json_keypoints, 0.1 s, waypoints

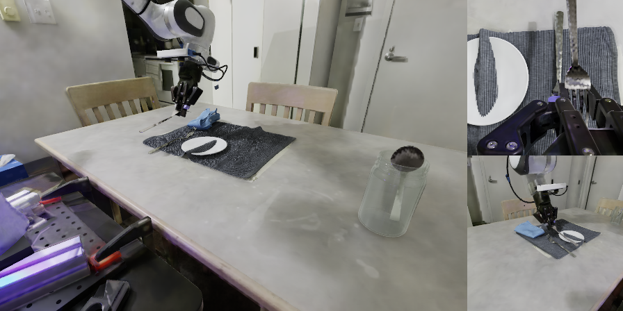R 539 161 91, -50 -7 -86, 0 100 -8, 23. Camera 45 -443 299, 71 55 -44, 61 -79 -1
{"arm": {"points": [599.3, 169.1, 194.4, 539.2, 139.1, 92.7, 539.0, 182.1, 89.3]}}

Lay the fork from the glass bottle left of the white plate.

{"arm": {"points": [611.8, 199.7, 151.8, 544.5, 185.9, 52.9, 543.6, 205.9, 52.8]}}
